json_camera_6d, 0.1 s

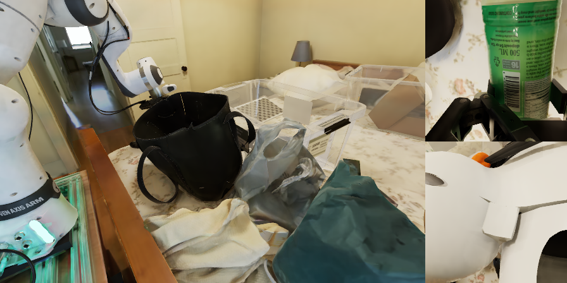R -194 -80 1081, 34 85 41, -81 4 59, 61. Camera 545, -4 -86 -51
{"arm": {"position": [-0.194, -0.080, 1.081], "rotation": [-0.480, 0.532, -0.698, -0.809, 0.039, 0.586], "gripper": 0.061}}

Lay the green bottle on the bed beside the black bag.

{"arm": {"position": [-0.195, -0.064, 1.094], "rotation": [-0.469, 0.553, -0.689, -0.811, 0.039, 0.584], "gripper": 0.022}}
